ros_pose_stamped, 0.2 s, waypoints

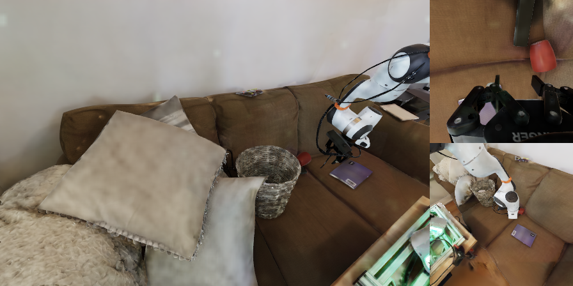R 513 -352 144, 25 5 -97, 95 -21 24, 64. Camera 79 707 864, 69 -45 -57, -52 -85 5
pose: {position: {x: 0.5126, y: -0.3524, z: 0.1438}, orientation: {x: 0.769, y: 0.626, z: 0.114, w: 0.063}}
gripper: {position: 0.0642}

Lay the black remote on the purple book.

pose: {position: {x: 0.5667, y: -0.3064, z: 0.1444}, orientation: {x: 0.789, y: 0.608, z: 0.093, w: 0.014}}
gripper: {position: 0.0696}
